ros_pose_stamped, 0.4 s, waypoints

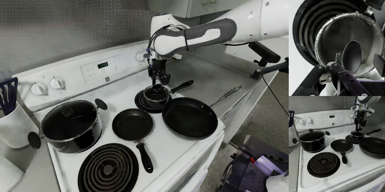R 676 52 134, -2 1 -100, -100 8 2, 59. Camera 287 548 589, 54 -54 -64, -71 -71 0
pose: {position: {x: 0.6764, y: 0.0516, z: 0.1341}, orientation: {x: 0.680, y: -0.733, z: -0.011, w: 0.006}}
gripper: {position: 0.0594}

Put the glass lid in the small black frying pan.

pose: {position: {x: 0.6853, y: 0.0506, z: 0.1210}, orientation: {x: 0.690, y: -0.724, z: -0.003, w: 0.000}}
gripper: {position: 0.0597}
